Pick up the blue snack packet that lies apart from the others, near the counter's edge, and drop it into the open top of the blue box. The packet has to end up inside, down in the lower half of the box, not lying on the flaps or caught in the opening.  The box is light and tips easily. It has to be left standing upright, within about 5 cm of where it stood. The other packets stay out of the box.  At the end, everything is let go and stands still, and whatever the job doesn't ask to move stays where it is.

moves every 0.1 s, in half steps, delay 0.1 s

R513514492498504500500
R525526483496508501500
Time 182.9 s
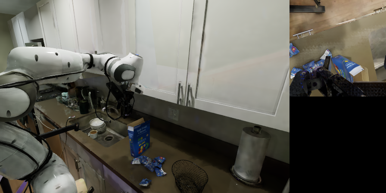C517 R464588443472595513447473581088e406525343

R557560464492520501500
R584588447488530502500
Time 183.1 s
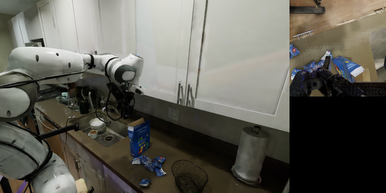C517 R466590441471595513450473582088e406525343

R602616435484542501500
R608632432480550502500
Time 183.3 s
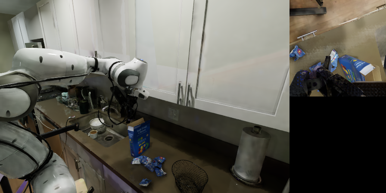C517 R471595438471595513455475586088e407525344

R606642433476556502500
R600646436474560503500
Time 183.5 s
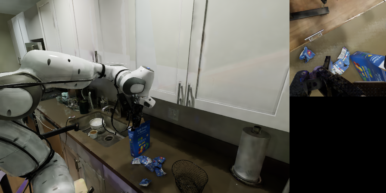C517 R481608432471595511469479593088e410524347

R597652438472564503492
R593654441472566503492
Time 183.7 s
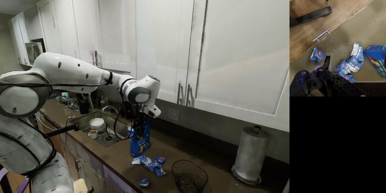C517 R488619427471595510484485598086e414524350

R586658446472564501492
R582662449474562501500
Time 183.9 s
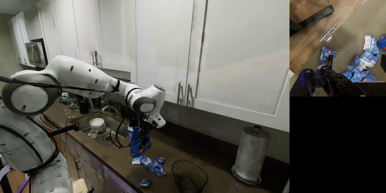C517 R494630423472596509501491600080e420524354

R571668453476554500495
R563672456478550500500
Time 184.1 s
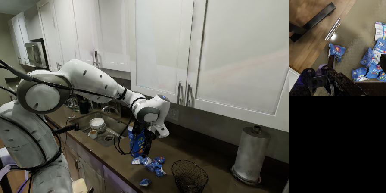C517 R499643420472596507515497599077e427525358

R544666464482538499500
R530658472486530498500
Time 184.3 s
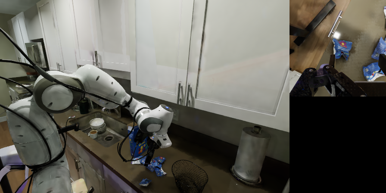C517 R503655417473596506526501597074e434527362

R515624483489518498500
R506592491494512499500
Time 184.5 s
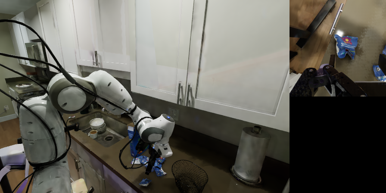C517 R504667415473596504531504595074e440529365

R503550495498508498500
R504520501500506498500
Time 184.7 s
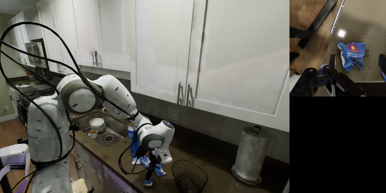C517 R504673415472596503532506595074e444530368

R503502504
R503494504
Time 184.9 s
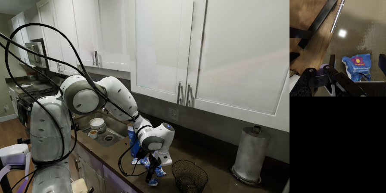C517 R504674414472596503532506595074e445531368

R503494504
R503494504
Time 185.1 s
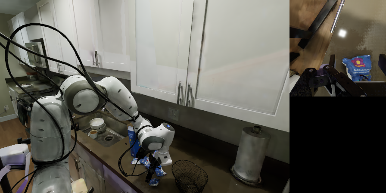C517 R504674414472596503532506594074e445531368

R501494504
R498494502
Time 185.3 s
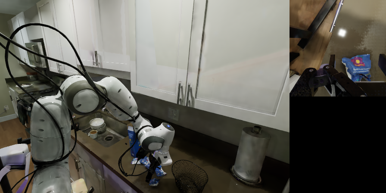C517 R504674415473596503533506594074e445531368

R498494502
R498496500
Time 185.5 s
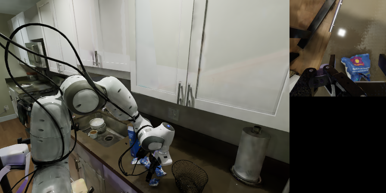C517 R504673415473596504534506594074e444531368

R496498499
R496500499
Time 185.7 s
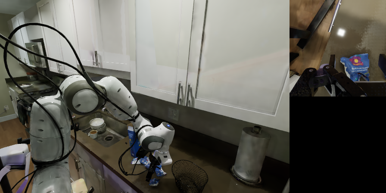C517 R504673415473596504534505594074e444531368

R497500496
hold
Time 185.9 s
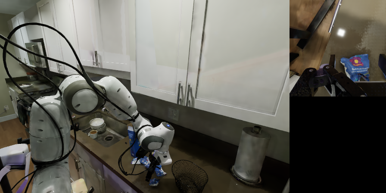C517 R504673415473596504534505594074e444530368

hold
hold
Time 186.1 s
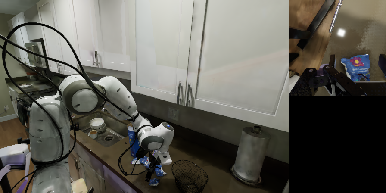C517 R504673415473596504534505594074e444530368

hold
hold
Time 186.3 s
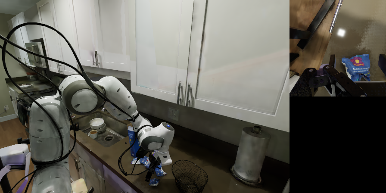C517 R504673415473596504534505594074e444530368

hold
R512504500500494500500
R526508499500490502500
R550518497503482504500
R572528495503476506500
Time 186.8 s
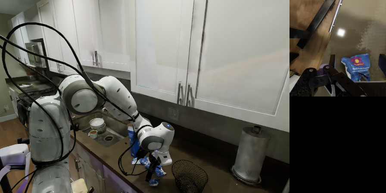C517 R505673415474596505533504594074e445531368

R570546496501474508500
R558562496500474510500
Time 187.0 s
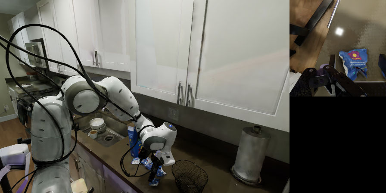C517 R510674415474596505528502596074e448532369

R536568496498478511500
R518566499497484509500
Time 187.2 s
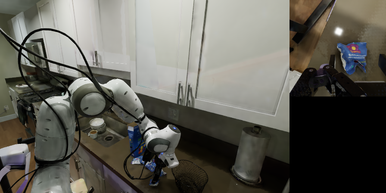C517 R512678414472596505524502597074e452535370

R510552500497488507500
R508540501499490504500
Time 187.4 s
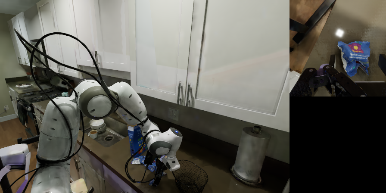C517 R512682414470595504522503597074e455536372

R513526502498492502500
R513518504500492500500
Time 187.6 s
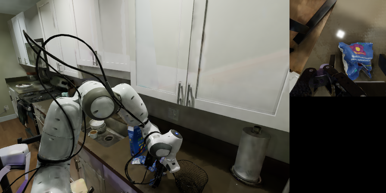C517 R512683414469595503521504598074e456537372

R515514503500494500460
R515512503500494500460
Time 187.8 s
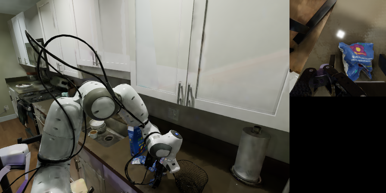C517 R512684414470595503521503598071e456537373

R513512502498494502460
R513512502498494502460
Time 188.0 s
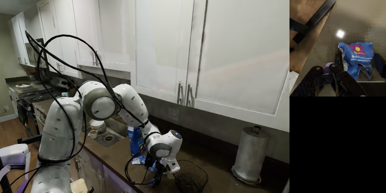C517 R512684414470595503521503598050e456537373

R513512502498494502460
R508512499498496502460
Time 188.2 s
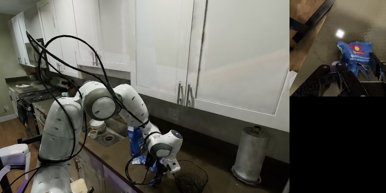C517 R513684415470595503520503598044e457538373

R506512497498498502460
R503512495498498500460
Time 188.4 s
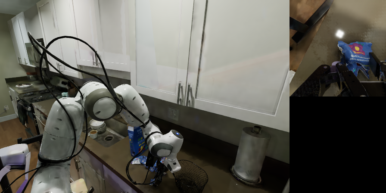C517 R513684415469595503519503598044e457538373

R503508495
R503506495
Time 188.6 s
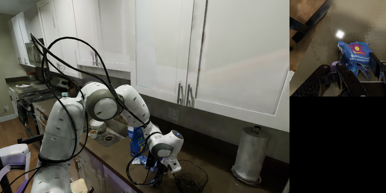C517 R513684415469595503519503598044e458539373

R503506495
R503506493
R503506493
R501506494
R501506494
R501506494
R501506494
R501506494
R501506494
R501506494
R501506494
R501506494
R501506494
R501506494
R501506494
R501494494
R501482494
R501454496
R499428496498498500490
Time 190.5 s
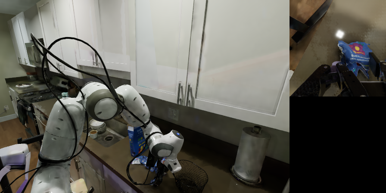C517 R514684415469595503518503598043e457539373

R494392501504488499490
R489362504510480498490
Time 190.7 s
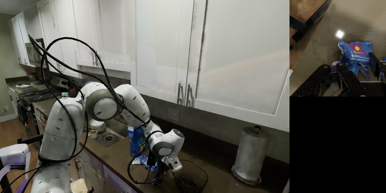C517 R514682416469595503517503599043e457538373

R481344509518464497490
R476338512525452494490
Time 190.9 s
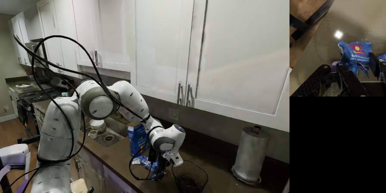C517 R515671417469595504509499600043e452535370

R469342520533438492490
R464348529539428491490
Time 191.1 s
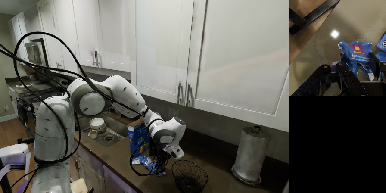C517 R515661419470595506494492600043e447532368

R458354540547416490490
R456360548552408487490
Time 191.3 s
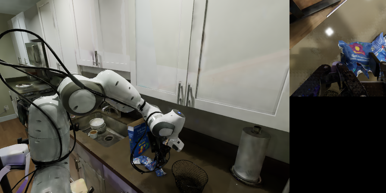C517 R514651422471595509473483595043e441529365

R453366557556400484490
R450370564559394479490
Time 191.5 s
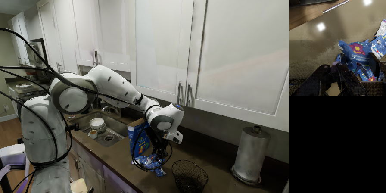C517 R512642426471595514450473582043e437527363

R448376572561390475490
R445382581562386471490
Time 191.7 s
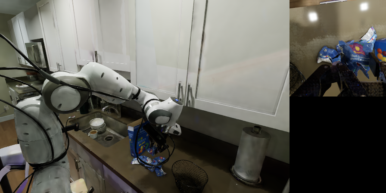C517 R510634431472594520428466560043e433526361

R441392590563384465490
R438398596562384463490
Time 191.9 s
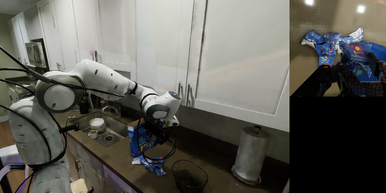C517 R508627437473593526411465531043e430525360

R435408603562388459490
R436416607559390457490
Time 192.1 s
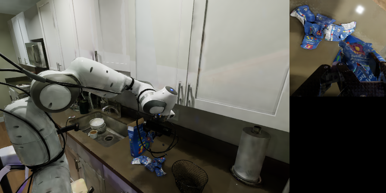C517 R504621445473591532404472498042e427525359

R436428611559396453490
R439436616556400451490
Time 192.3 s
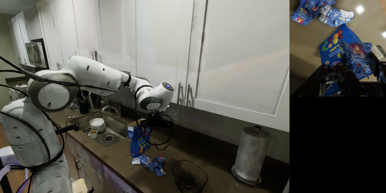C517 R500616453473589537407485468042e426525359

R440448620552410452490
R440456622551416453490
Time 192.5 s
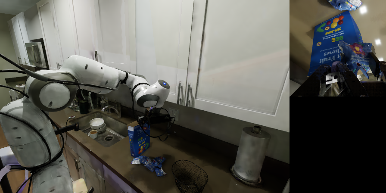C517 R496613462473587541417501444042e425525359

R444466622545428456490
R446474621542436460490
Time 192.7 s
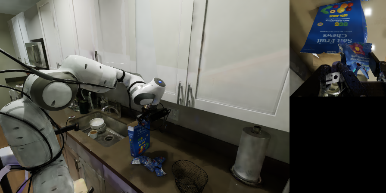C517 R492611470474585545431517430042e425525360

R454484608533448468490
R460488596528458473490
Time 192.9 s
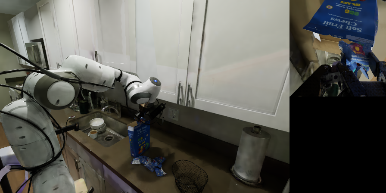C517 R488610478475584548445529422042e425525362

R473490576521474482490
R480490558516486489490
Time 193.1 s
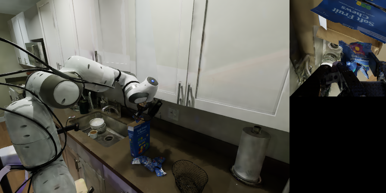C517 R486610484475583550454535418042e426526364

R486488537511494494490
R492486524508498497490
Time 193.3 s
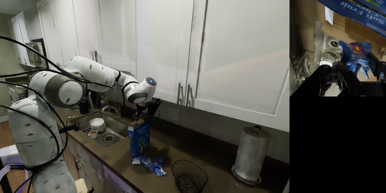C517 R485611486475583550456537418042e427526365

R491484520508498497490
R491484520508498497490
